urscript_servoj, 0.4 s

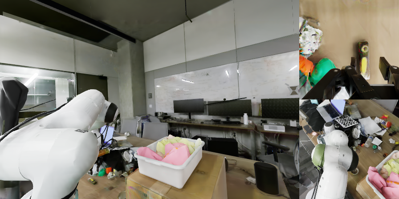R joints 32 60 25 -85 -33 138 -14, 426 554 91, -1 0 -100, -99 11 1, 41. Camera -89 -382 616, 81 58 1, 58 -81 -6
servoj([0.5505, 1.0538, 0.4278, -1.4748, -0.5733, 2.4123, -0.2394])
rq_move(136)

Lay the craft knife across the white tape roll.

servoj([0.5967, 1.1444, 0.4349, -1.3414, -0.5823, 2.3656, -0.3114])
